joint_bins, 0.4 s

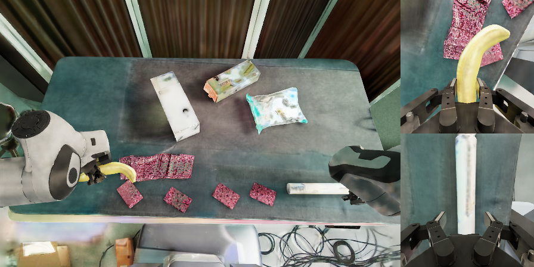R joints -17 11 -18 -148 10 159 2, 357 -513 56, 0 0 -100, -100 1 0, 70. L joints 2 -10 5 -157 2 147 30, 389 297 137, 0 0 -100, -94 -35 0, 35. Camera 190 -27 856, 41 1 -91, 0 -100 0

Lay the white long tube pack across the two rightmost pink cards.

127 134 131 129 133 132 124 197 128 128 128 128 128 128 128 104
